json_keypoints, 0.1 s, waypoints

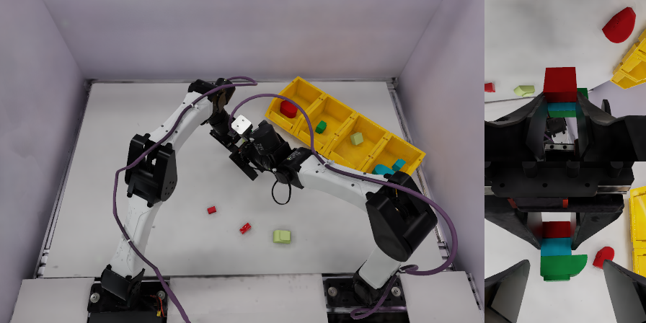R 366 -36 120, 69 34 -64, 64 -69 33, 81. L 386 -8 106, -7 -46 -89, 64 -70 31, 31. Camera -149 25 952, 51 -2 -86, -2 -100 1
{"right": {"points": [283.1, -76.8, 196.6, 333.1, -1.0, 103.2, 398.4, -71.3, 136.3]}, "left": {"points": [395.1, 46.3, 212.1, 402.6, -26.2, 113.5, 369.6, 9.6, 97.9]}}

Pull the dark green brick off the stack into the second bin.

{"right": {"points": [283.1, -77.4, 196.5, 346.2, -15.4, 110.0, 385.0, -57.0, 129.4]}, "left": {"points": [394.6, 45.7, 211.7, 391.8, -15.4, 108.0, 378.9, -1.4, 102.0]}}
